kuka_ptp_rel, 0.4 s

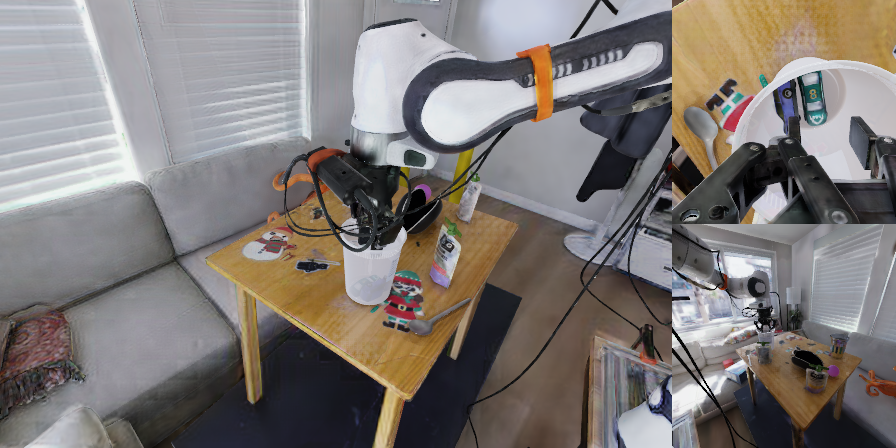R joints -13 6 30 -106 -3 110 139, 565 152 109, 0 0 -100, 86 -51 0, 41. Camera 348 604 468, 46 -71 -53, -83 -55 2

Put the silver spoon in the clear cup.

PTP_REL {A1 -1.07, A2 -7.56, A3 -1.27, A4 -0.73, A5 5.76, A6 -4.31, A7 -5.09}
GRIP(41.0)
